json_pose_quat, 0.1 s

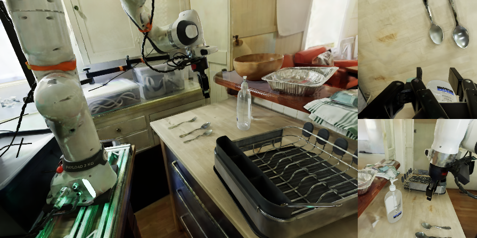R 467 280 216, 13 -11 -99, 5 99 -10, 43. Camera 284 -546 509, 5 90 -43, 99 -11 -11
{"arm": {"position": [0.467, 0.280, 0.216], "rotation": [0.064, 0.021, 0.996, -0.052], "gripper": 0.043}}

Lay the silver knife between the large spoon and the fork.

{"arm": {"position": [0.455, 0.225, 0.232], "rotation": [0.076, 0.069, 0.993, -0.066], "gripper": 0.042}}
